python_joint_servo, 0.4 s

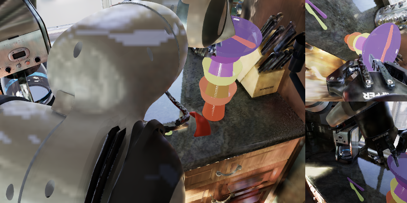R joints -37 -22 -3 -133 -8 139 105, 422 -365 338, 31 -36 -88, 56 -68 47, 25. Camera -201 -12 860, 67 -20 -72, -29 -96 0
arm.servo_j([-0.639, -0.381, -0.048, -2.314, -0.141, 2.432, 1.836])
arm.gripper.move(0.025)

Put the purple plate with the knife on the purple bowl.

arm.servo_j([-0.631, -0.418, -0.044, -2.275, -0.127, 2.347, 1.828])
arm.gripper.move(0.074)
